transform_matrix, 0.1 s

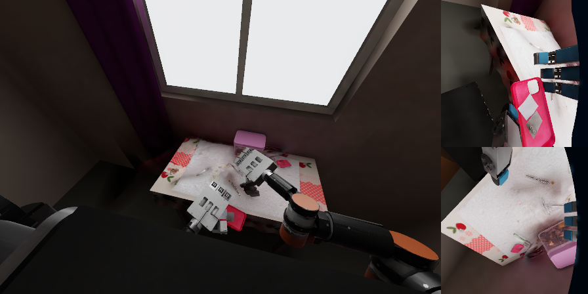R 508 -59 115, 10 -49 -87, -98 -19 0, 142, tips -103 -34 149, -164 -200 127, -135 -219 124, -105 -237 123. L 361 82 67, 16 25 -96, 97 13 19, 63, tips -101 53 142, -117 143 144, -87 155 141, -45 145 129. Base. Head 12 46. Camera 126 13 709, 68 15 -72, 22 -98 0
right matrix: 0.163 -0.982 0.098 0.508 -0.851 -0.190 -0.490 -0.059 0.500 -0.004 -0.866 0.115; gripper: 0.142; thumb: -0.103 -0.034 0.149; index: -0.164 -0.200 0.127; middle: -0.135 -0.219 0.124; ring: -0.105 -0.237 0.123
left matrix: -0.171 0.973 0.156 0.361 0.959 0.129 0.251 0.082 0.224 0.193 -0.955 0.067; gripper: 0.063; thumb: -0.101 0.053 0.142; index: -0.117 0.143 0.144; middle: -0.087 0.155 0.141; ring: -0.045 0.145 0.129
base: 0.000 0.000 0.000
head: 0.209 0.799

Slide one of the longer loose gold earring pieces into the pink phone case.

right matrix: 0.164 -0.982 0.097 0.508 -0.851 -0.190 -0.489 -0.059 0.499 -0.003 -0.867 0.115; thumb: -0.102 -0.034 0.149; middle: -0.135 -0.219 0.125; ring: -0.105 -0.236 0.123
left matrix: -0.173 0.972 0.156 0.361 0.959 0.131 0.251 0.082 0.224 0.193 -0.955 0.067; gripper: 0.060; index: -0.117 0.144 0.144; ring: -0.045 0.145 0.128
base: 0.000 0.000 0.020
head: 0.206 0.798
